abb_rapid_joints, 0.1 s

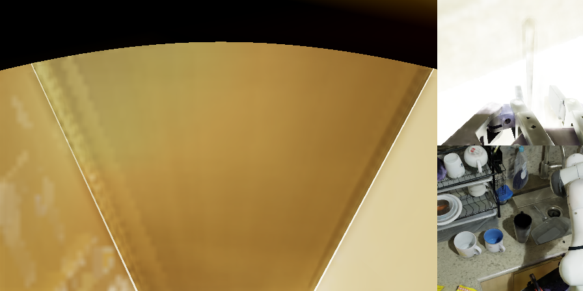R joints -23 56 -24 -104 34 145 -33, 379 -436 51, -11 6 -99, 59 80 -2, 35. Camera 531 805 1510, -12 -76 -64, -99 15 0
MoveAbsJ [-22.9,56.2,-24.1,-103.6,34.5,145.4,-32.7], vmax, fine, tool0;
g_MoveTo 35.3;

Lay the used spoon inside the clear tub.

MoveAbsJ [-25.6,60.1,-22.5,-97.8,34.6,143.6,-33.3], vmax, fine, tool0;
g_MoveTo 35.5;
